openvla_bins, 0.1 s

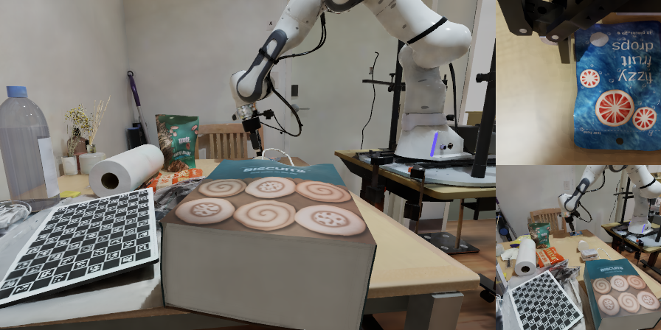R 54 -38 1148, 28 94 18, 9 -21 97, 89. Camera 230, -1 -98 -21

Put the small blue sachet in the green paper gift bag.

128 129 128 128 128 128 254
